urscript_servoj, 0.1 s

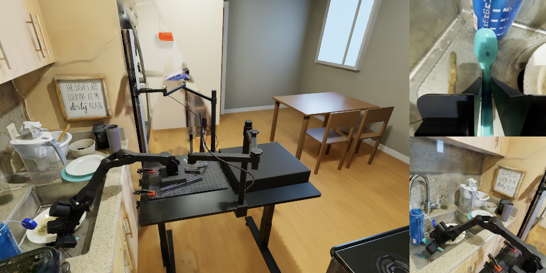R joints 27 156 109 -1 0 2, 557 289 60, 58 31 -75, 43 -90 -3, 11. Camera 62 1079 936, -21 -87 -45, -97 23 0
servoj([0.4766, 2.7243, 1.8943, -0.0236, -0.0056, 0.0397])
rq_move(223)

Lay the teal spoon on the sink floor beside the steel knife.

servoj([0.5246, 2.8628, 2.1012, -0.1747, 0.0026, 0.0083])
rq_move(255)
